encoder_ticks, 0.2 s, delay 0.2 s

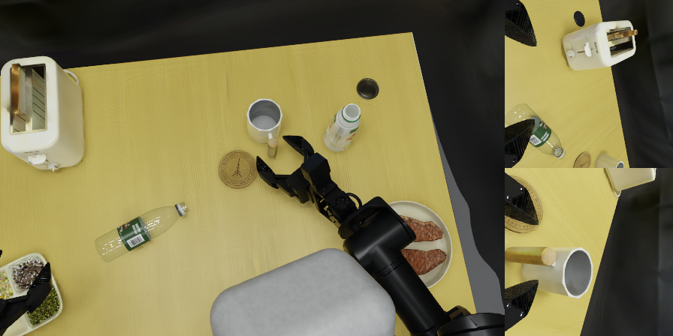R joints 9 -18 22 -113 -9 28 6, 460 -49 76, 76 46 -45, 52 -85 0, 74. L joints 33 8 60 -139 -1 45 -77, 264 455 223, 75 -29 -60, -36 -93 0, 92. Camera 148 34 1139, 24 -3 -97, -13 -99 0
2145,1839,2304,766,1942,2372,2115,74,2419,2137,2736,466,2039,2557,1173,92

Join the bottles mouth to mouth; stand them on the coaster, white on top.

2240,1802,2270,666,1933,2364,2091,75,2492,2225,2605,486,1991,2513,1247,92
